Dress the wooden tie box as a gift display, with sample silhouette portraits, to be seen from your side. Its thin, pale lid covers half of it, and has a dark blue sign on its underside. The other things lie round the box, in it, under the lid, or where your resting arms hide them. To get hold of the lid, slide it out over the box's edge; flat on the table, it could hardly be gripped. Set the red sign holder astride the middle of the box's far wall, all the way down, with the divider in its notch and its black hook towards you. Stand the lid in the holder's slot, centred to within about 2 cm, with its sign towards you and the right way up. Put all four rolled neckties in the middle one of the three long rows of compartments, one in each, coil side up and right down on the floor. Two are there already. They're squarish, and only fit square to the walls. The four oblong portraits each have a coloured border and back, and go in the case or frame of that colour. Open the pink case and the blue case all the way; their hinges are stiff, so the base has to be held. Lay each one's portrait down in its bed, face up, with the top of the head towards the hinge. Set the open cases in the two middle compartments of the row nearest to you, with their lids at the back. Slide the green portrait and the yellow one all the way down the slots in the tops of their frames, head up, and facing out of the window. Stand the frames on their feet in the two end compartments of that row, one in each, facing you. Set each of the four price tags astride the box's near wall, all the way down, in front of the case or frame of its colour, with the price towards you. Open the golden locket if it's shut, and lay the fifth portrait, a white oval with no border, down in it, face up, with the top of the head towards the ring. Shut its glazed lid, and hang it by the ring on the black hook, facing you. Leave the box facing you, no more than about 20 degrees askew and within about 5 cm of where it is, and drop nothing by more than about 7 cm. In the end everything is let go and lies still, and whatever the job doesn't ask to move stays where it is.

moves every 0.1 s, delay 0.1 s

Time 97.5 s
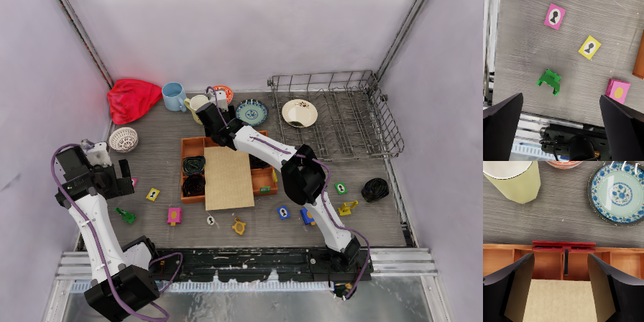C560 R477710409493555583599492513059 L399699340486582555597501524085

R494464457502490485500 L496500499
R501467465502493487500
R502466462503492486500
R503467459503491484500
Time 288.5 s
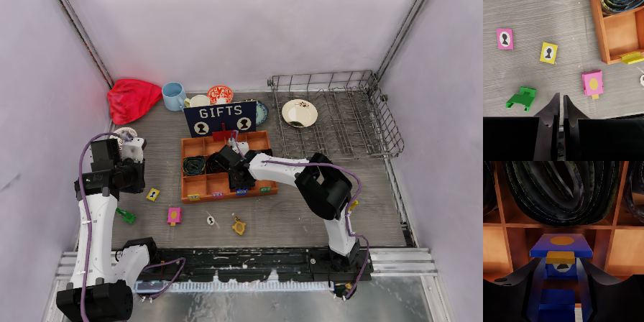C560 R495740363495590543599500512033 L419699345508582556599501484000

R498502502
R499502502
R500502501
R500503501
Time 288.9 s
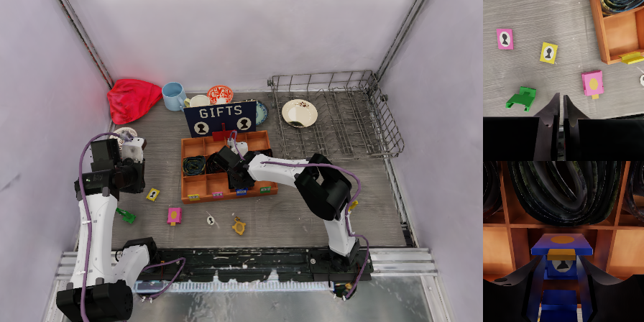C560 R495739363495589545599499512033 L419699345508582556599501484000

R500503500
R500503500
R500503500
R500503500
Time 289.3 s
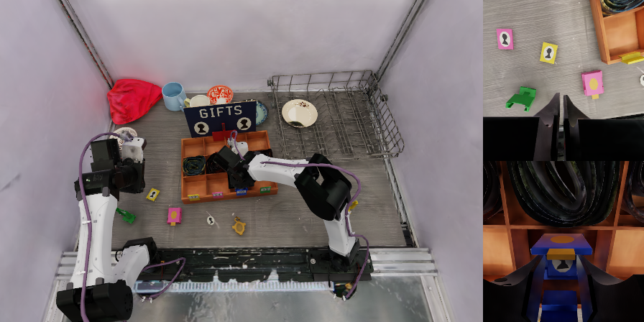C560 R495739363495589545599499511033 L419699345508582556599501484000

R500502500499499500514
R500502500500499500509
R500502500500499500508
hold
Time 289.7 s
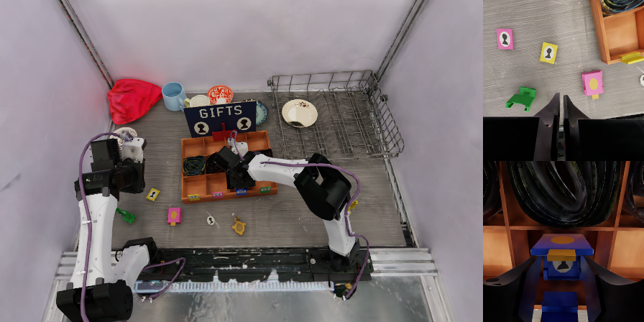C560 R495740363495589545599499511043 L419699345508582556599501484000

hold
R501501499
R501501499
R501501499
R501501499
R501501499
R502501499
R501501499
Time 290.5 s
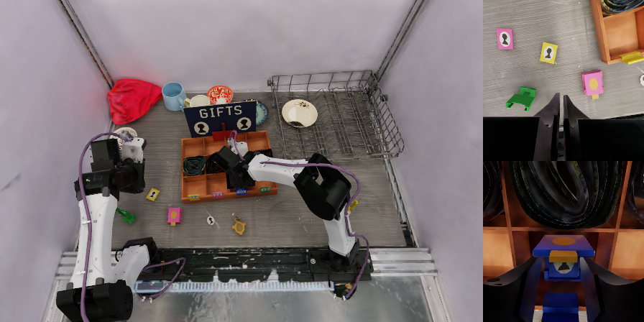C560 R495740364495589546599499512042 L419699345508582556599501484000

R501501498
R501501498
R501501498
R502501499
R501501499
R501501498
R501501499
R501496499
R500491499
R500481499
R500470499
R505455498
R507441499
R516436501504501504513
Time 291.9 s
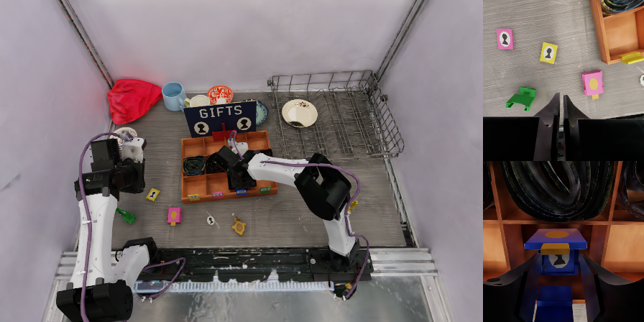C560 R497738362499590543599496512042 L419699345508582556599501484000

R526437501507501506513
R534446500508500506510
R543460497507500504513
R544470496507499502513
